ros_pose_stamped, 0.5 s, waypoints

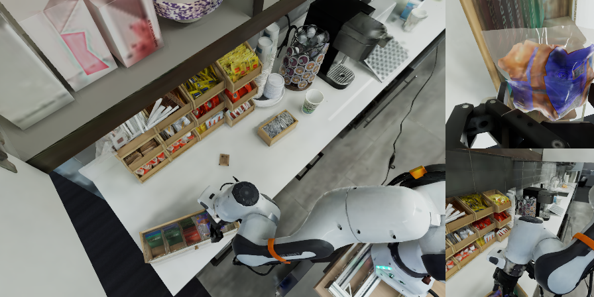R 536 463 111, 17 29 -94, -85 52 1, 87. Camera 390 517 1037, 33 -29 -90, -65 -76 0
pose: {position: {x: 0.5358, y: 0.4631, z: 0.1115}, orientation: {x: -0.482, y: 0.859, z: 0.088, w: 0.147}}
gripper: {position: 0.0874}

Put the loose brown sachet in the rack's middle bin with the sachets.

pose: {position: {x: 0.5420, y: 0.4535, z: 0.1670}, orientation: {x: -0.468, y: 0.867, z: 0.086, w: 0.148}}
gripper: {position: 0.0568}
